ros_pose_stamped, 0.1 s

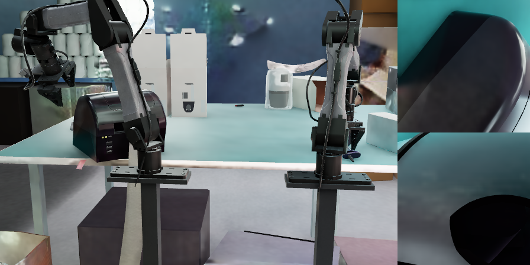R 318 -323 18, -4 3 -100, 12 -99 -3, 71. L 224 546 196, 52 -11 -85, 84 -10 53, 94. Camera -1106 -31 369, 97 11 -21, 12 -99 -1
right_pose: {position: {x: 0.3178, y: -0.3233, z: 0.0181}, orientation: {x: -0.998, y: -0.060, z: 0.017, w: 0.015}}
right_gripper: {position: 0.0710}
left_pose: {position: {x: 0.2243, y: 0.5456, z: 0.1961}, orientation: {x: 0.724, y: 0.632, z: 0.165, w: 0.222}}
left_gripper: {position: 0.0940}

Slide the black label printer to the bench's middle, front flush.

right_pose: {position: {x: 0.3210, y: -0.3245, z: 0.0242}, orientation: {x: -0.998, y: -0.060, z: 0.011, w: 0.005}}
right_gripper: {position: 0.0721}
left_pose: {position: {x: 0.2268, y: 0.5512, z: 0.1710}, orientation: {x: 0.652, y: 0.698, z: 0.142, w: 0.259}}
